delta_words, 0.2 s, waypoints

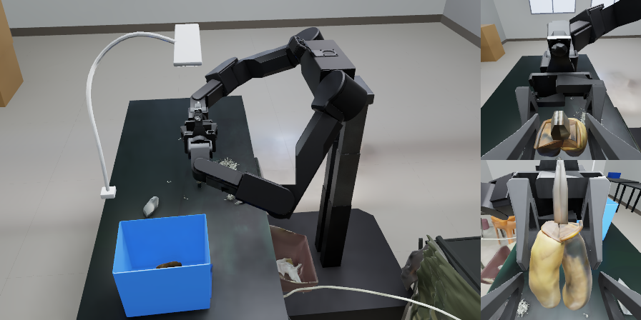R -142 843 1331, 9 21 -97, -100 0 -9, 83. L -140 802 1326, -10 21 97, 100 0 10, 50. Camera 1056, 0 56 83, 100 0 0

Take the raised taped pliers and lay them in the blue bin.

R right 0 tipaway 0 open 2 L left 1 up 1 near 3 tipaway 0 close 42
